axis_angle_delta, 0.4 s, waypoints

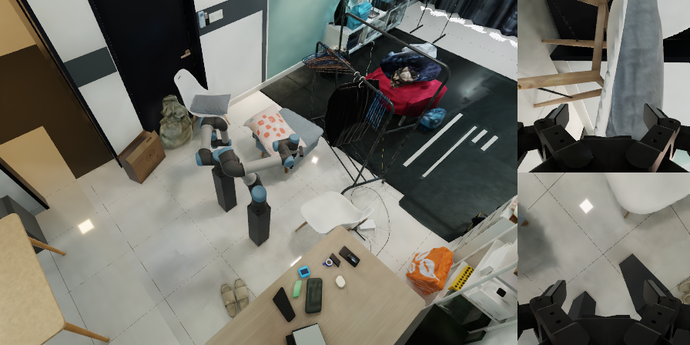R 331 -247 897, -1 1 -100, -65 -76 0, 85. L 379 953 442, 53 82 -21, 11 18 98, 83. Camera -817 -1176 2728, 39 45 -80, 75 -66 0

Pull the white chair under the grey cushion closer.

right position: 0.0 0.0 0.0
left position: 3.3 5.2 -1.5; rotation: 0.06 -0.31 -0.95 0.5; gripper: 4.0
